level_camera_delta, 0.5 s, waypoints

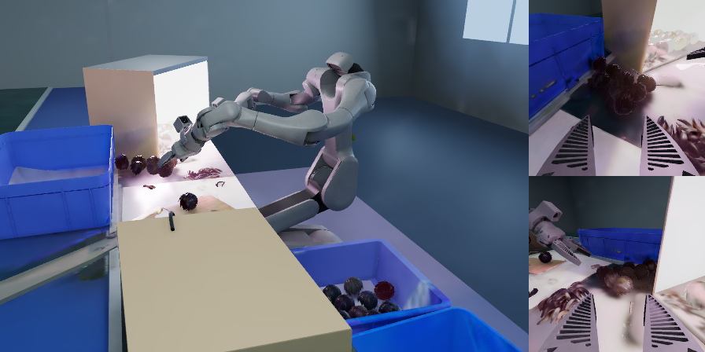R -290 556 1996, -62 34 -71, -75 1 66, 84. L -350 568 1713, -53 61 59, 74 -1 67, 86. Camera 657, 0 34 94, 100 0 0

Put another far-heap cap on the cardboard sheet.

R499505522501502499502 L491498518500506500501
